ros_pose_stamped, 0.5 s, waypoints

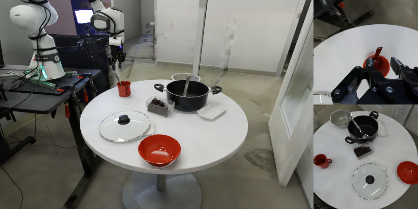R 376 124 174, -12 7 -99, 50 87 0, 40. Camera 838 -971 549, -16 86 -48, 98 19 0
pose: {position: {x: 0.3759, y: 0.1244, z: 0.1740}, orientation: {x: -0.257, y: -0.964, z: -0.018, w: 0.067}}
gripper: {position: 0.0399}

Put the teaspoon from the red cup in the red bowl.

pose: {position: {x: 0.3675, y: 0.1322, z: 0.1035}, orientation: {x: -0.257, y: -0.964, z: -0.018, w: 0.067}}
gripper: {position: 0.0404}
